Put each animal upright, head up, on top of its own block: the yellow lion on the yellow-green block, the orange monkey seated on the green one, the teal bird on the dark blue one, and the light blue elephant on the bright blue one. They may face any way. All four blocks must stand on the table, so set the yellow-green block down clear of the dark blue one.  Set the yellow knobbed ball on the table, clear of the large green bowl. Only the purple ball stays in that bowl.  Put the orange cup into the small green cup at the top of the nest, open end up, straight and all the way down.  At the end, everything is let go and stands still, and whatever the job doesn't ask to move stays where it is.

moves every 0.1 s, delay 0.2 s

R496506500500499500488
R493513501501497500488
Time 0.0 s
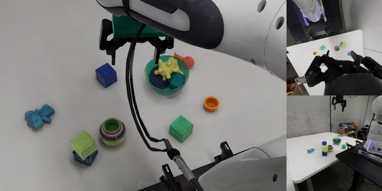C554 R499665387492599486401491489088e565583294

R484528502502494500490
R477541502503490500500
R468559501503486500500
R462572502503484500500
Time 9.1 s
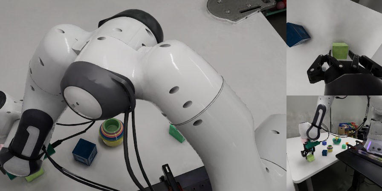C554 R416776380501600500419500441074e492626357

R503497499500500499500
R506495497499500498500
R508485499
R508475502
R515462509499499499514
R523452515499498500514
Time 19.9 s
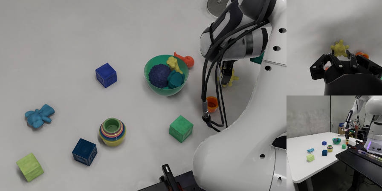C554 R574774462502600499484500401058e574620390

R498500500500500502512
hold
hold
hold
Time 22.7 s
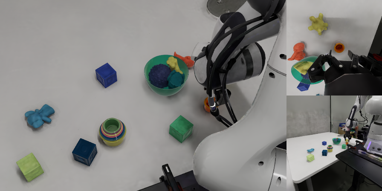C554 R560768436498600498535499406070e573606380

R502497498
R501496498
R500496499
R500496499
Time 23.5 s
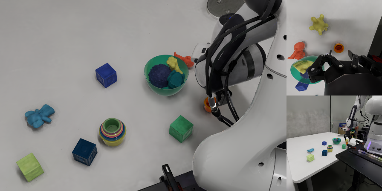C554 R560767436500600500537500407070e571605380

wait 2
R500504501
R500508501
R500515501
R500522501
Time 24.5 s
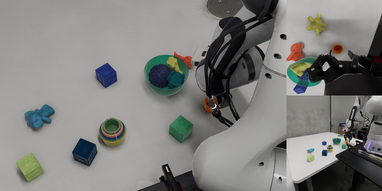C554 R561770434501600500536499407070e570607381

R499519508
R499514508
R499510508
R499509507
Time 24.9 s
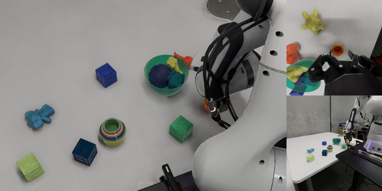C554 R561774434500600499536499407070e570611385

R499508506
R499509506
R499508505500500501460
R499507503500500501460
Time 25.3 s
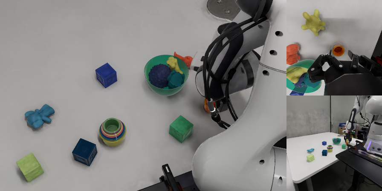C554 R561775435500600500536500407070e570611385

R499505502500500500460
R499502501500500500460
R500500500500500500460
R500500500500500500460
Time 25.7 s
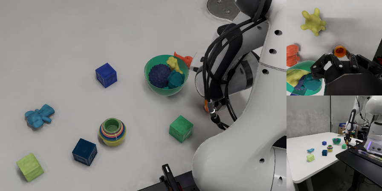C554 R561777436500600500536500407051e570613386

R500500500500500500460
hold
R499498494499500500490
R498496488497500500490
R490486485
R481476482
R465463477
R454450473
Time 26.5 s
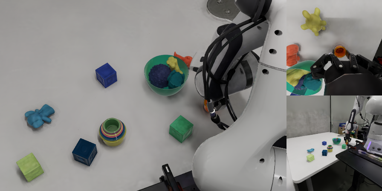C554 R560777436500600500536500407050e570613386

R441442469
R433439466499500497490
R428442462499501497490
R426446460499501497490
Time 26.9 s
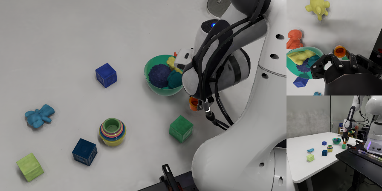C554 R544768432498600500537500407050e565606381

R427451459499501497490
R429456460499501497490
R430463461499502497490
R430469463500502497490
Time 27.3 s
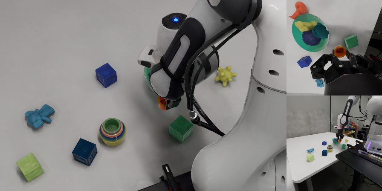C554 R517755424498600500537501407050e553597372

R433481464499502497490
R437491466499501497490
R449500473499501497490
R458507480498501497490
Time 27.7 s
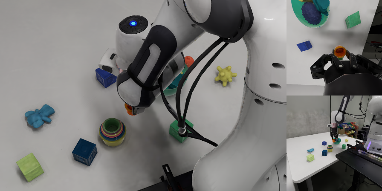C554 R493749414498600501537502407050e543593366

R476512488498501497490
R489514496498501497490
R500511500499501497490
R504506502
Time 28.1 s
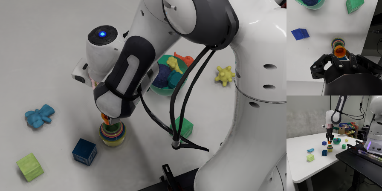C554 R478750407498600501537502407050e535595365

R505501502
R504498501
R504497500
R504497500
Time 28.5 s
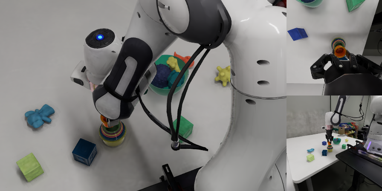C554 R477753408499600500536501407050e534597368

R504497499
R503497500
R503497500
R502497500
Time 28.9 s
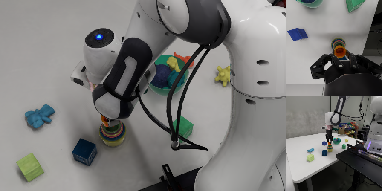C554 R478753408499600500536500407050e534597368

R502497500
R502497500
R501498499
R501499498
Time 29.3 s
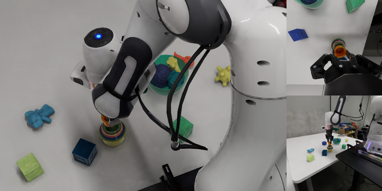C554 R478753408500600500536500407050e534597367

R501500498
R501501498
R501500498
hold
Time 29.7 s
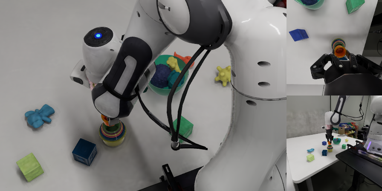C554 R478752408501600500536500407050e534596367

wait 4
R499502500
R499503500
R499506499
R499508499
R499510500
R498512500
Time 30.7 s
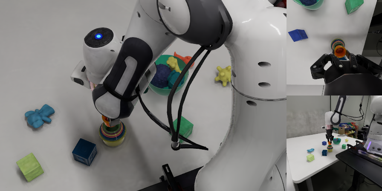C554 R479752408501600500536500407050e534596367

R497512501
R495513501
R495512501
R494511501
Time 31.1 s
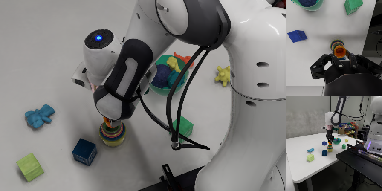C554 R480753407502600500536500407050e533596367

R494510501
R494509502
R494509502
R494509502
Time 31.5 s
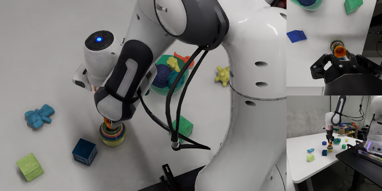C554 R480754407502600500536500407050e533597367

R495509502
R495507502
R496505503
R497502503
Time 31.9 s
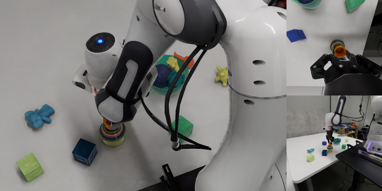C554 R479755407501600500536500407050e532598368

R499501502
hold
R501501500
R501503499
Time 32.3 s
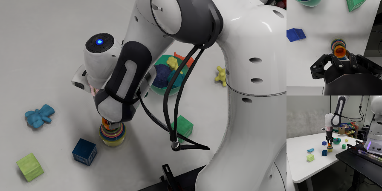C554 R478757408500600500536500407050e532599370

R501506499
R501508499
R500507499
R500507499
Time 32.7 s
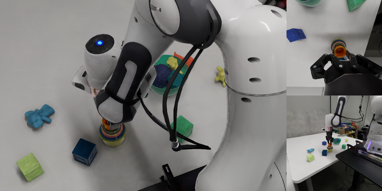C554 R478758408500600500536500407050e531600370

R500507499
R501507500
R501508500
R501508500
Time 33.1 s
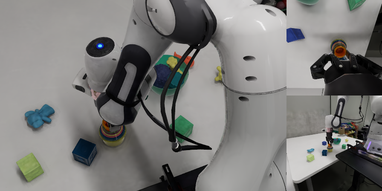C554 R478760407500600500536500407050e530601371

R500507499
R500505499
R500503499
R500502499
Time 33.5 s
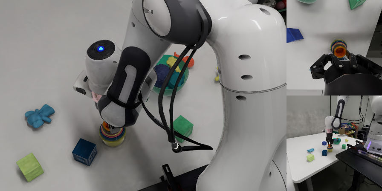C554 R478763407500600500536500407050e529603372

R501502499500500500516
R501501499500500500516
R501501499500500500516
R501501499500500500510
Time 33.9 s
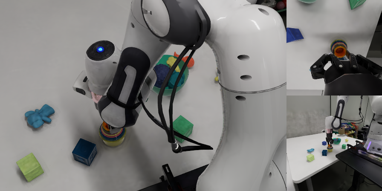C554 R478763408500600501536500407053e528603373

hold
hold
R500498500
R500498500
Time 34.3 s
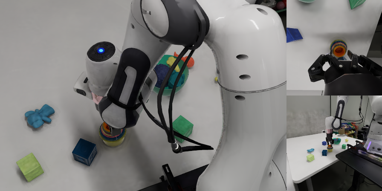C554 R478763407500600500536500407066e528603373

R500498500
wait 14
R502497499
R503493498499500499500
R508483503498503498500
R513474506496507497500
R523463516494513495514
R532455524492517493514
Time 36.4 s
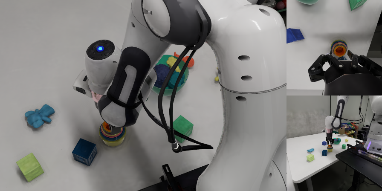C554 R479761408501600501535500406066e530602372

R544453536491522490511
R550453545489526488500
R554462551489528487500
R555471554489530486500
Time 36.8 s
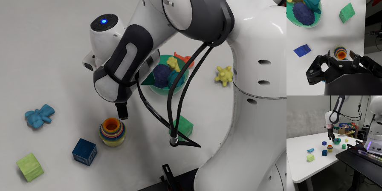C554 R490749417510599494514493401080e537596368

R556486556489531485500
R555499556490532484500
R548520554491532483500
R542538551491532483500
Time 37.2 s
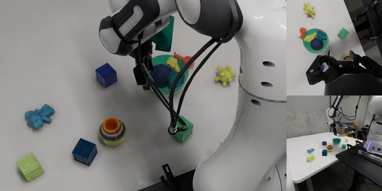C554 R511737434524596483482487403080e541596369

R531550543492528484500
R523556537493523485500
R511552526494517488500
R503544518495512491500
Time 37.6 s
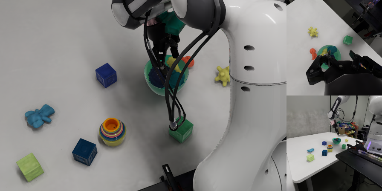C554 R527742447533589469450488414080e541606380

R497530511496508495500
R495518507497504497500
R496511503497502499500
R497507501497502500500
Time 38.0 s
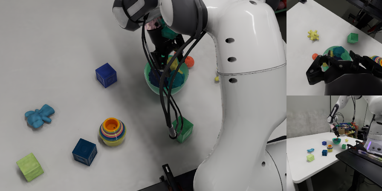C554 R530752452537585463439492421080e538619389

R498507500497501501500
R498509499497501501500
R498509499497501501500
R497508498497501501500
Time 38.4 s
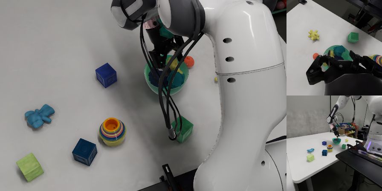C554 R530752453538585463439493421080e537620389

R497506499
R497502500
R498499500
R499497500
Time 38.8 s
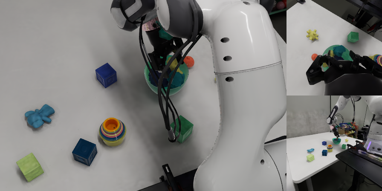C554 R530755453537584460437491423080e536623391

R500497499
R500498499
R501498498
R501498498
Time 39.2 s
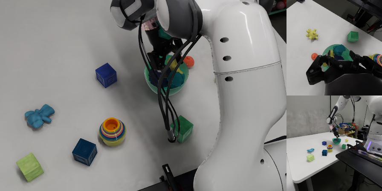C554 R529755453537584460437490423080e536624391

R501498498
R501498498
R501498498
R501498498
R501498498
R501499498
R501499498
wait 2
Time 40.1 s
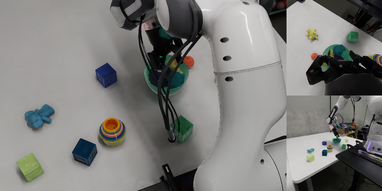C554 R529755453537584460438490422080e536624391

hold
hold
hold
hold
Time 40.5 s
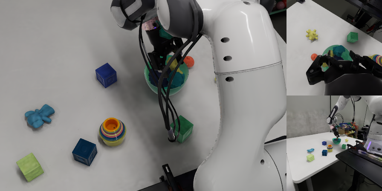C554 R530754453537584459438490422080e537623391

R500504500
R501507498500499500500
R504512496
R506518494
R508522494500498500500
R510524494
R508522497
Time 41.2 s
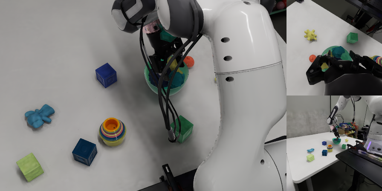C554 R531756450537583459438489422080e537623391

R507519500
R505514504
R504511506502498499500
R504509507502498499500
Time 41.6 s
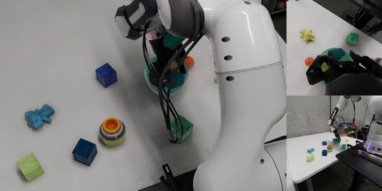C554 R532760447536583458438488423080e537624391

R504508507502498499500
R504508507502498499500
R504508507502498499500
R504507506501498499460
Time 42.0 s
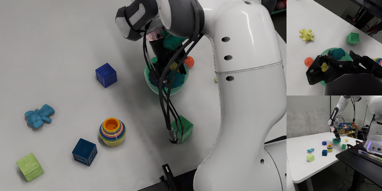C554 R532761447536583458438488423080e537624392

R503506504501498499460
R501504503500499499460
R500501503500499499460
R498500502500500499460
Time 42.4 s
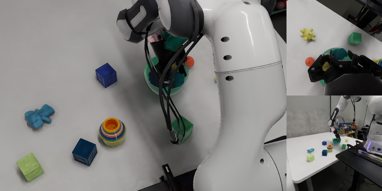C554 R533763448537584459439489422068e538625392

R498500502500500499460
R499500501500500499460
R500500501500500499460
R500500500
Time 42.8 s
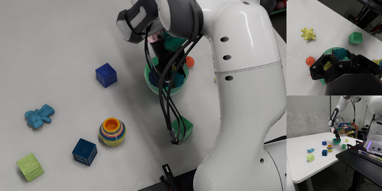C554 R533763448537584460440489421055e537625392

hold
hold
hold
hold
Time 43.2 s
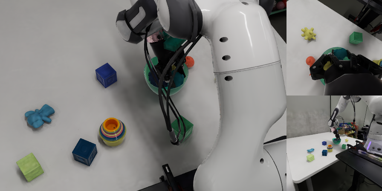C554 R533763449538583460440490421055e537625392

R500495497
R501491495498501499490
R499483495
R497475495
R493463494501501500490
R489451493503502501490
R479443487509505501490
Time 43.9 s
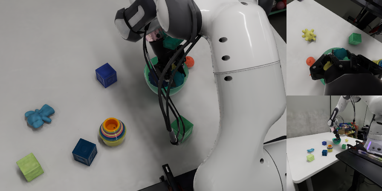C554 R533762449539582459440489421055e537625392

R470440480514507501490
R453450468522511502490
R441462460529513504490
R431485451533515505490
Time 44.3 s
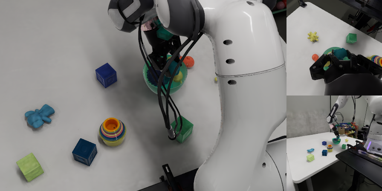C554 R527748450539585466437497422055e535616386

R428504446535516506490
R429523445536517507490
R434535449535517508490
R458527461524513507490
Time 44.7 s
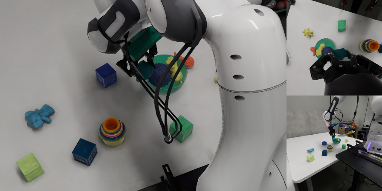C554 R503746442533594492427520434055e529604374

R462531467522513508490
R460537475524514510490
R461543479523513510490
R463549476520511509490
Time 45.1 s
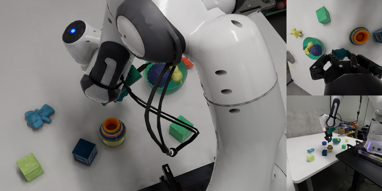C554 R486756431528595516419533452055e517605366

R474544481513508507490
R483536490508506505490
R492524499504504504490
R498514504502503504490
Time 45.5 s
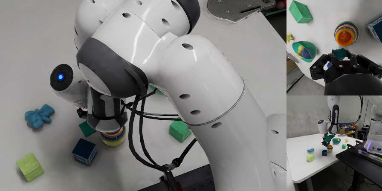C554 R475769424525591532413536466055e501613359

R501506504501502504490
R501501501500502504490
R500499497500501503490
R500499495499501503490
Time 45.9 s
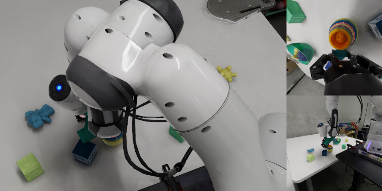C554 R474774425525590535412536469055e497619358

R500499494499501503533
R501499494499501503533
R503499494499501502533
R504499496499501501526
